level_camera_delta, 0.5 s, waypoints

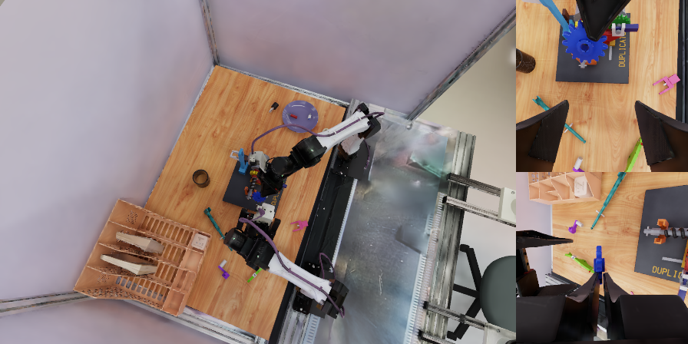R 18 1087 263, -71 64 -29, 17 56 81, 6. L 0 1113 174, 16 57 81, 96 11 -27, 84. Camera 1349, 0 95 30, 100 0 0

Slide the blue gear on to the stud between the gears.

R495578561548509483494 L487521484489457479501
